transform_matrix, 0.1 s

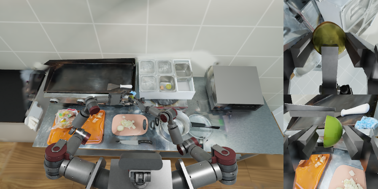R 544 86 351, 64 67 -37, 43 -71 -55, 39. L 549 96 349, 43 -71 -56, 64 -20 74, 47. Camera -109 -4 1399, 55 1 -83, 3 -100 1
right matrix: 0.632 0.431 0.644 0.544 -0.198 -0.713 0.672 0.086 0.749 -0.552 -0.365 0.351; gripper: 0.039
left matrix: 0.638 0.640 0.429 0.549 0.676 -0.197 -0.710 0.096 -0.370 0.743 -0.558 0.349; gripper: 0.047

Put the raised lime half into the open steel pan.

right matrix: 0.632 0.431 0.644 0.544 -0.198 -0.713 0.672 0.086 0.749 -0.552 -0.366 0.351; gripper: 0.030
left matrix: 0.640 0.637 0.430 0.549 0.673 -0.195 -0.713 0.096 -0.370 0.746 -0.554 0.346; gripper: 0.042
